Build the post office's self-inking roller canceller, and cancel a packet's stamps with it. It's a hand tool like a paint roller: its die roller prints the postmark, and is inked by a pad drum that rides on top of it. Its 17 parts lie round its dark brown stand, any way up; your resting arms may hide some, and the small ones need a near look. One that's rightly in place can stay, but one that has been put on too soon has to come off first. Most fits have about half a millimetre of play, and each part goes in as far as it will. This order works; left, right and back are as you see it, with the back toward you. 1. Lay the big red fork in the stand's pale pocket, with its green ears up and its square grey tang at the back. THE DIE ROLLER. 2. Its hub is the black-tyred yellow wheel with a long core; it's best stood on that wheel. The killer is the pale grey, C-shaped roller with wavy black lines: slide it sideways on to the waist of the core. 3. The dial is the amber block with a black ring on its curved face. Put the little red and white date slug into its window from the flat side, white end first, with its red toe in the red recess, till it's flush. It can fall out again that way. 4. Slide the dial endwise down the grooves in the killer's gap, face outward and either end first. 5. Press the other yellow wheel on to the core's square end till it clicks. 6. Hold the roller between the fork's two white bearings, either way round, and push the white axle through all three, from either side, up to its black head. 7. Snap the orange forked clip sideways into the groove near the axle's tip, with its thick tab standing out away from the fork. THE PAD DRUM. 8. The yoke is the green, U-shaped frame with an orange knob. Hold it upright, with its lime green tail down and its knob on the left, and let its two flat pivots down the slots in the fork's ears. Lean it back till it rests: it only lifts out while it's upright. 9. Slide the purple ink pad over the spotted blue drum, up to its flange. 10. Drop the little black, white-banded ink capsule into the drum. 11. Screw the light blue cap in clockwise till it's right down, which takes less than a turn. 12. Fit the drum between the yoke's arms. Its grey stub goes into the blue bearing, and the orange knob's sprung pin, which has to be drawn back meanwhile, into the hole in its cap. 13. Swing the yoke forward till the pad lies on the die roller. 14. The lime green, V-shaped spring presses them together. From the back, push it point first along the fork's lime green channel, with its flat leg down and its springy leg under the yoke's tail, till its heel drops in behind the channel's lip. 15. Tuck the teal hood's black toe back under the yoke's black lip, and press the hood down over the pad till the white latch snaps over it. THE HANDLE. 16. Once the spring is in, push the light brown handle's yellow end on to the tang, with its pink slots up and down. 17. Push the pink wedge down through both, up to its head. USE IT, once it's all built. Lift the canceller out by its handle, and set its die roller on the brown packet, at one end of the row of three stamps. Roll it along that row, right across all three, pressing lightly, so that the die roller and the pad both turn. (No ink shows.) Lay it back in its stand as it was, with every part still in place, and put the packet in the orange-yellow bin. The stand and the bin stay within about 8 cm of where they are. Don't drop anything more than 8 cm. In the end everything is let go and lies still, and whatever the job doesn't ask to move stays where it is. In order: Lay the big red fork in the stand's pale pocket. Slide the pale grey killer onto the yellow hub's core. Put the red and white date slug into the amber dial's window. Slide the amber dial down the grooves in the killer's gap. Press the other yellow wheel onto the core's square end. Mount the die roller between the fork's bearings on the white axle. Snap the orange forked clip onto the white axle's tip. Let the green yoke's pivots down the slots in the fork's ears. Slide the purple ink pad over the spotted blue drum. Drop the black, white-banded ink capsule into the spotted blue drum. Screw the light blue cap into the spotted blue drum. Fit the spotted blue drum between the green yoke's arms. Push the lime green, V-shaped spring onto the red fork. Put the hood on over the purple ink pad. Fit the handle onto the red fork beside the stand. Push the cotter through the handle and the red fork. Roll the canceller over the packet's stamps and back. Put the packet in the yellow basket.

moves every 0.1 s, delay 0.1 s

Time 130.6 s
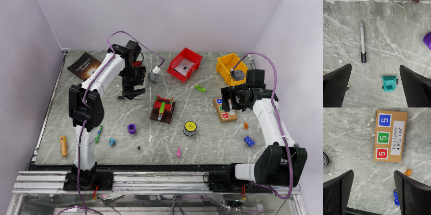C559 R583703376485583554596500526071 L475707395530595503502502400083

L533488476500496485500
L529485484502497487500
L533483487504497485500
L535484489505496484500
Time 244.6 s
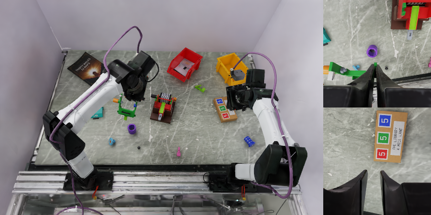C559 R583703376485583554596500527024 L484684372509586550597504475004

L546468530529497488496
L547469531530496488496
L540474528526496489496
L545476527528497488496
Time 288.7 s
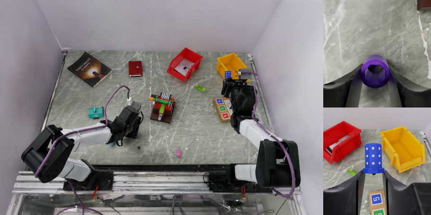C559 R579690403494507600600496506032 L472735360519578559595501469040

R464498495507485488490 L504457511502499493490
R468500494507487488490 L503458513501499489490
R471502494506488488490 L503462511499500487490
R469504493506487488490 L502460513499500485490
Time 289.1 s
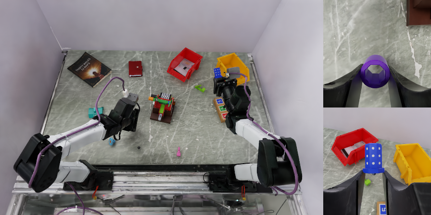C559 R568686403481500598597484519032 L472724364524575561596492472040

R463505493506485487490 L507451519501501480490
R461503492507484486490 L511447521502502477490
R466503493506486488490 L511455517502502479490
R463500493508485487490 L512454517502502477490
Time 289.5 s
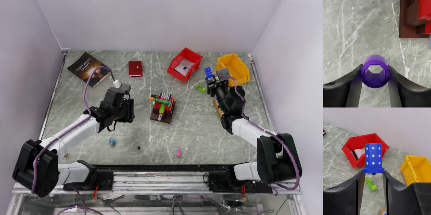C559 R557686403466499594591473532032 L471713371534570563594477475040

R462496494509484487490 L514452517501502475490
R468495495508487489490 L514456516502501478490
R463491495510485488490 L515451520503501476490
R460488496511484488490 L517452521502501474490
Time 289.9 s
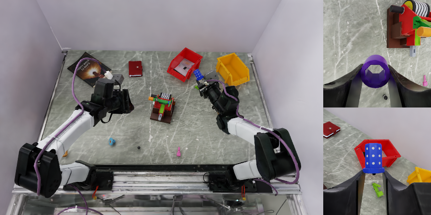C559 R547687402454499589582462542032 L472704375545563563589461476040

R467490497510487490490 L515459518502502478490
R463491496510485489490 L514453525504500475490
R461491494510484487490 L517450526504501473490
R453489494512481485490 L518445531504500469490
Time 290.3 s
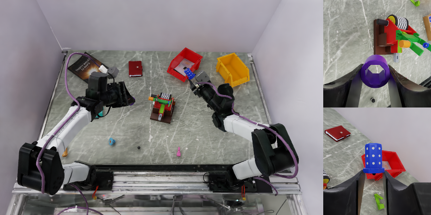C559 R537684402442497581572450549032 L474697380555554564580444479040

R448490493512479484490 L518440535505500467490
R449496492511479483490 L521439534506500466490
R450501492509479482490 L523439533506501466490
R452503491508480482490 L526441531507501467490
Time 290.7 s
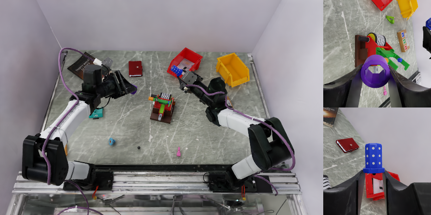C559 R522679402427496568554435554032 L478687389565538566563424482040

R457504492507481483490 L526445529507501470490
R466507492505485486490 L522450524507500475490
R473510492503487487490 L523458519507501481490
R477512492502489489490 L524464514507501486490
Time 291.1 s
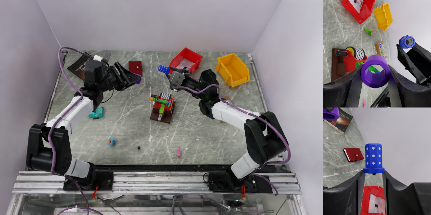C559 R510676401417500556537425555032 L482680397569523569545412484040

R480511492502491490490 L525469510507502489490
R484510493501492492490 L521474508506502491490
R489510494500495494490 L517477508505500494490
R494509495499496496490 L514480508505500495490
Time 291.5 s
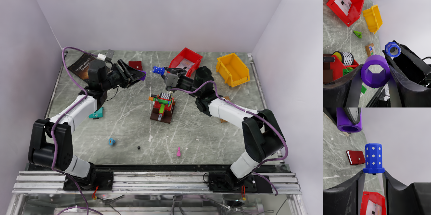C559 R506677401413504550528421555032 L487678398572517568539410482040

R496509495498498497490 L516482507505500496490
R496508495498498498490 L516483507505500496490
R496508495498498498490 L516484508505500497490
R497507495498498498490 L513483507505499497490
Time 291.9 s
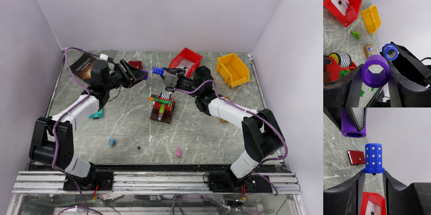C559 R506677401413505549527421555032 L490678398572516568538409482040

R497507496498498498490 L511483507505499497490
R498506497 L508481506505499497490
R499504498 L507481506505500497490
R500502499 L507482505504500497490
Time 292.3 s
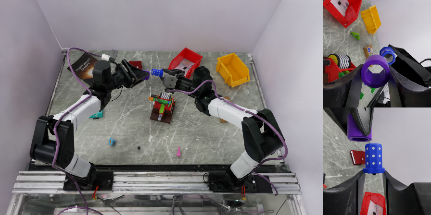C559 R505679400412507548525421556032 L491678398571516568538409481040

L507482505504500497490
L507483505504500497490
L505489503503500498490
L502495502
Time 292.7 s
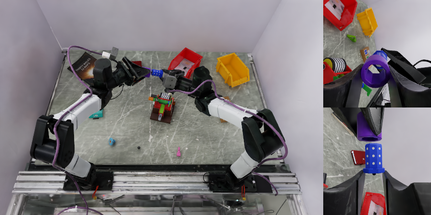C559 R505679399412507548524421557032 L493673400572512569536409478040

hold
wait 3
L501501500497501500490
L503502500494501499490
L503502499494501499490
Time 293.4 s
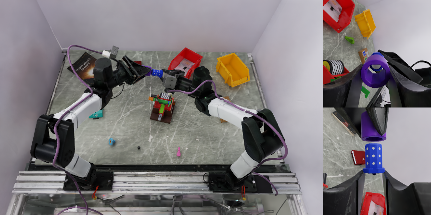C559 R505679399412507548524421557032 L493672400572511569535409478040

L502505498495501499490
L502508496495501500490
L502508497496501500490
L502508496496501501490
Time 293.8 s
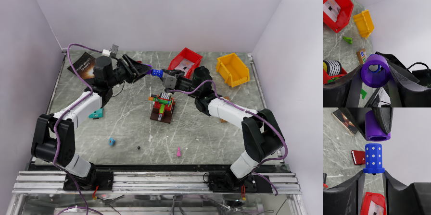C559 R505679399412507548524421557032 L493672401572511569534408480040

L501508497497501501490
L501507497497501501490
L500505498
L500504498
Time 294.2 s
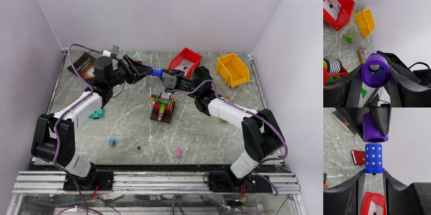C559 R505679399412507548524421557032 L493673400572513568534408482040

L500502498
L500501499
L500501499
hold
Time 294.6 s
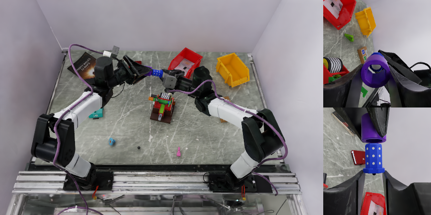C559 R505679399412507548524421557032 L493674400572514568535408483040

hold
L503501499
L506502500
L506503500
L508504501
L507503502
L507502502
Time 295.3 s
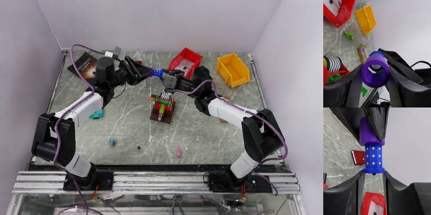C559 R505679399412507548524421557032 L495674400573515567535408483040

L506502502
L505502501
L504501501
L502501501
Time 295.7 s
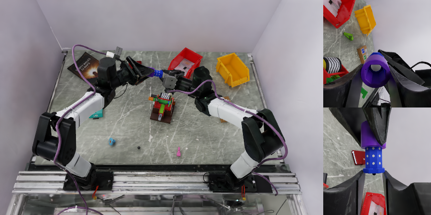C559 R505679399412507547524421557032 L496675400573515567535408482040

L501500502
L501500502
hold
hold
hold
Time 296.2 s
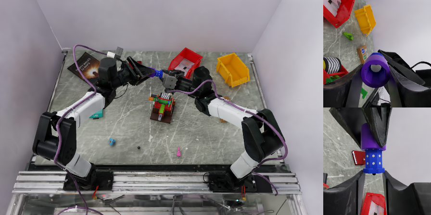C559 R505679399412507547524421557032 L497675400573514567535408482040

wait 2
L503501501
L505502501
L508503501
L508503501
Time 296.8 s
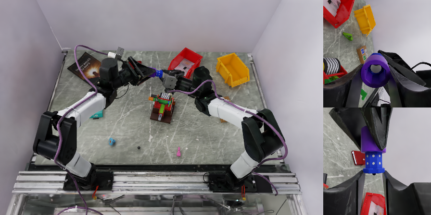C559 R505679399412507547524421557032 L498675400573514567535408482040

L508503501
L508504501
L506503500
L503502500
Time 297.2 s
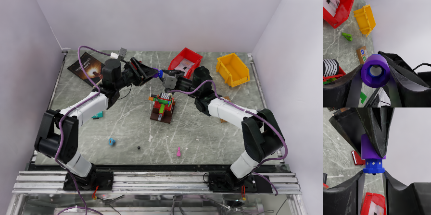C559 R505679399412507547524421557032 L501676400572514568535408482040

hold
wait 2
L503502500
L506503501
L508503501
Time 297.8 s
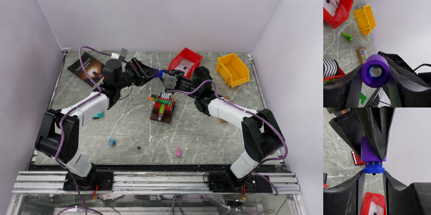C559 R505679399412507547524421557032 L501677400572514568535408482040

L508504500499499500490
L506503500
L503502500
L502501500
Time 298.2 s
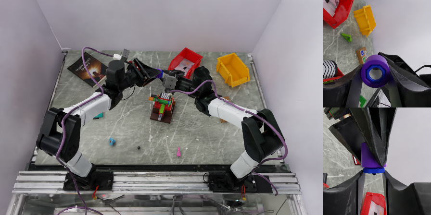C559 R505679399412507547524421557032 L503677400571514569535408482040

hold
hold
L501501500499501500515
L501501500499501500515
L501501499500501500514
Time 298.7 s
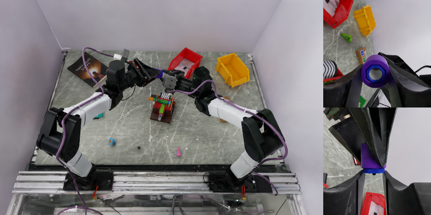C559 R505679399412507547524421557032 L503678400571514569535408483051

hold
L500497498
L500497499
L500497499
L500497499
L500497499
L500497499
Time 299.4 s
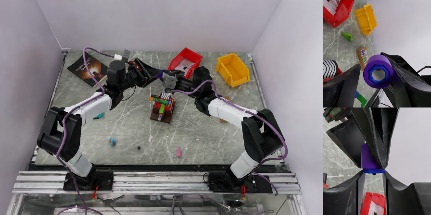C559 R505679399412507547524421557032 L504679400572515568535408483053

L499497499
L499497500
L499497500
L499497500
L499497500
L491496495
L483494490
L476492485
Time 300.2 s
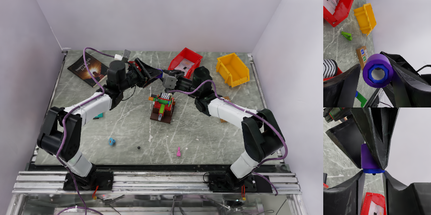C559 R505679399412507547524421557032 L504677399573514567534408482053

L470495481
L468501480498499502500
L470503479497500502500
R500502500 L471509473497502506500
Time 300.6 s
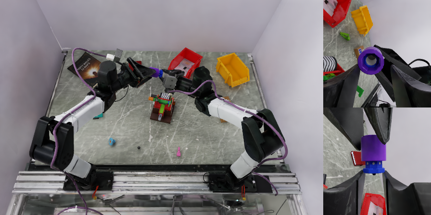C559 R505678399412506547524421556032 L495672395572511569533408480053

R500502500 L470515468498504509500
R500502500 L473526461499506515490
L477535457499509520490
L485537464498508519492
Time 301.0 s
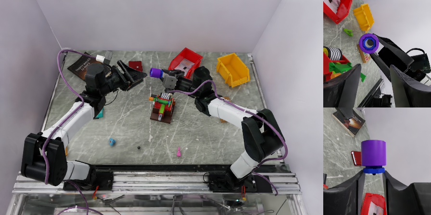C559 R505679399412507547524421557032 L487670386573514567539411475044

L487543463498510522500
L487548462498510524500
L489545469497508520500
L489545466498508521500
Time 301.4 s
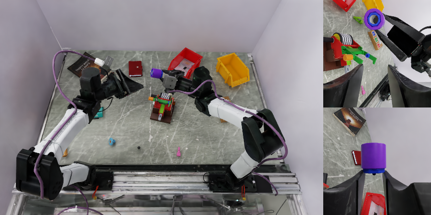C559 R505679399412507547524421557032 L484676376576524561551421468044

L489546464499509523500
L489552459499511527500
L489554456500512529500
L491556455500512530500
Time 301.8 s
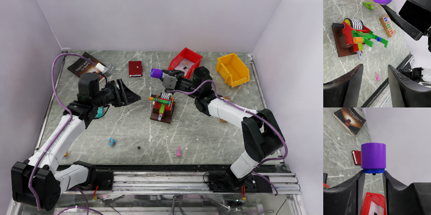C559 R505679399412507547524421557032 L482681367575535556562433458044

L490559456500511531500
L489560457500510531500
L488560459500510532500
L487560461500509532500
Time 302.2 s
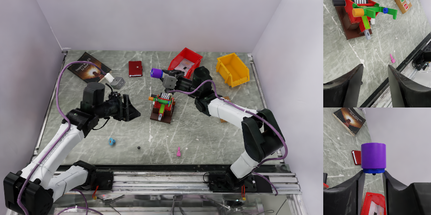C559 R505679399412507547524421557032 L482691355572549548569452446044

L486560462501509533500
L485561464502508533500
L484561465503508533500
L483549478501503526500
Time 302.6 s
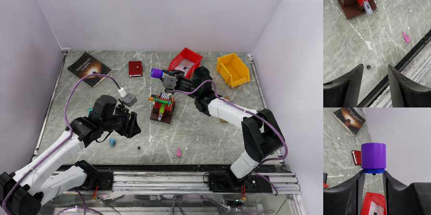C559 R505679399412507547524421557032 L482703343565564542570472434044

L483548482502502525500
L484545486503501523500
L486546484502502523500
L488545488502502520500
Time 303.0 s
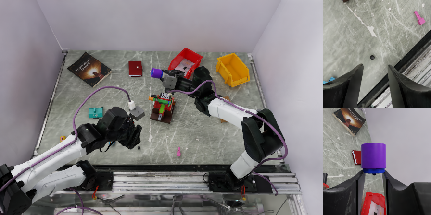C559 R505679399412507547524421557032 L482712336557572540568486428044

L487540495502499517500
L488537498502498515500
L491530500502499512500
L493525502501498509500
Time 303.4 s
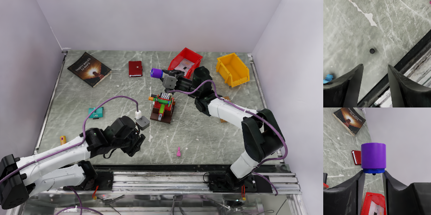C559 R505679399412507547524421557032 L481720334549578540567495426044

L493524504501498507500
L493524503501498506500
L493524502500498506500
L493524502500498506500
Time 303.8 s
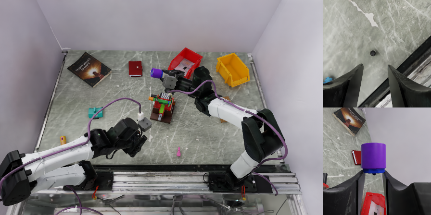C559 R505679399412507547524421557032 L482722335548578540568496427044

L493521502500499506500
L492519501500499506500
L491516500500499506500
L490515500500499506500
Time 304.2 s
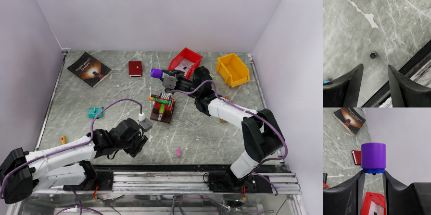C559 R505679399412507547524421557032 L483724335548578541568496427044

L490516499500499506500
L490516499500499506500
L490514499500499506500
L493508499500499504500
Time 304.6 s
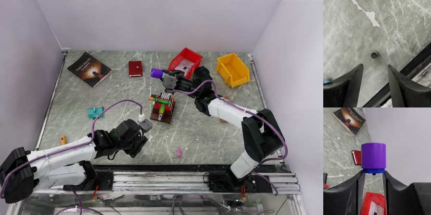C559 R505679399412507547524421557032 L481727335545580541568499427044

L497503500
hold
hold
hold
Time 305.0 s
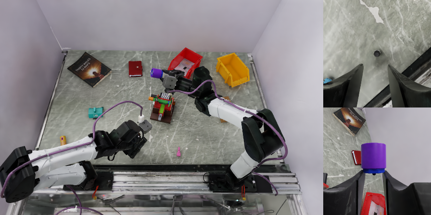C559 R505679399412507547524421557032 L480728335543580542569500428044

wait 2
L498495498500504500500
L497489497500509500500
L497490498499517500500
L497491498499523500500
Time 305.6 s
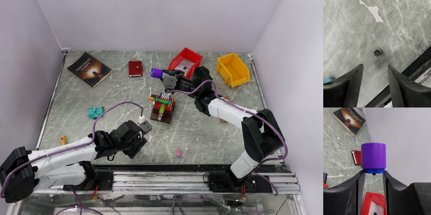C559 R505679399412507547524421557032 L479727335545580540564502424044

L500495500499521499500
L505497499499518498500
L508499498499514498500
L508501500498511498500
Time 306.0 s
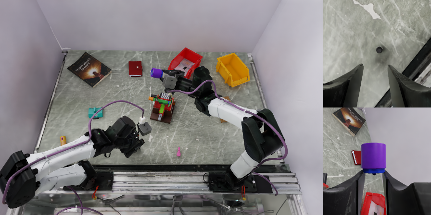C559 R505679399412507547524421557032 L478728335549581532552503414044

L507500501498507497500
L507497502499504496500
L507494502500503496500
L506494501499502496500
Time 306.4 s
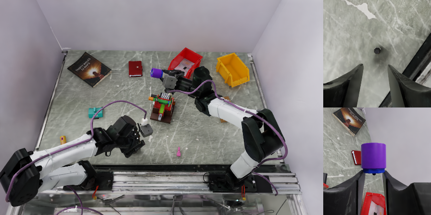C559 R505679399412507547524421557032 L479729336550582529547502412044

L505495500499501496500
L505495500499501496500
L504495501499501497500
L503496501
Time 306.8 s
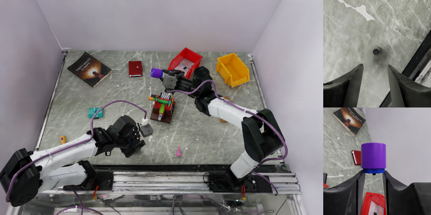C559 R505679399412507547524421557032 L479729335552581528546501411044

L502496501
L502496501
L502496502
L502497502
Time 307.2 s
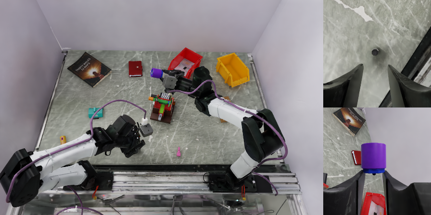C559 R505679399412507547524421557032 L479729335552581527546499411044

L501497502
L501497502
L501497502
L501497502
L501498502
hold
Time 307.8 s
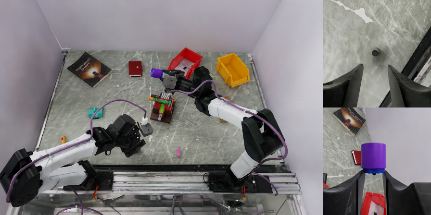C559 R505679399412507547524421557032 L480728335553580527546500411043

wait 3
L502507502500497500500
L504512503500495500500
L504513503500494500500
L502517503499494500500
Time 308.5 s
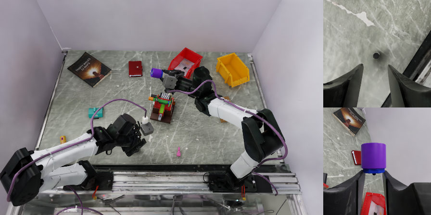C559 R505679399412507547524421557032 L481728337553579529548500412043

L501519499499495501500
L500522497498496502500
L497521495497496502500
L497520495498497502500
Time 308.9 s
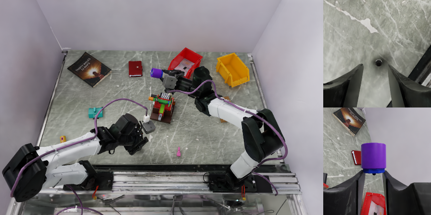C559 R505679399412507547524421557032 L483730339553579531550500413043

L497520495498497502500
L498522495498498502500
L497522493497498503500
L496518492497498503500
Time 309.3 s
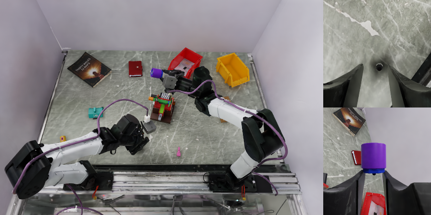C559 R505679399412507547524421557032 L484732340553578532551500414043

L495515492498498502500
L494513492498498502500
L494514491498498503500
L493514491497498503500
